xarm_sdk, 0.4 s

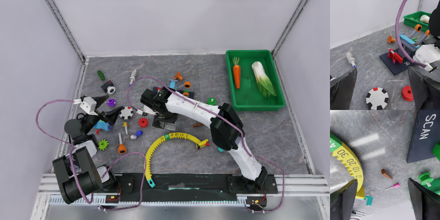R 275 13 82, 21 -10 -97, 95 -20 23, 78. L 298 277 206, 76 -63 15, -64 -77 0, 81. Camera -149 24 948, 48 4 -88, 1 -100 -4
right.set_servo_cartesian([274.7, 12.8, 82.3, 166.9, 3.0, 77.3])
right.set_gripper_position(822)
left.set_servo_cartesian([297.9, 277.2, 206.3, -0.8, -81.6, 141.2])
left.set_gripper_position(850)

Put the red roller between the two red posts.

right.set_servo_cartesian([274.5, 68.1, 80.8, 166.8, -12.4, 60.4])
right.set_gripper_position(826)
left.set_servo_cartesian([297.9, 277.2, 206.2, -0.5, -81.6, 140.8])
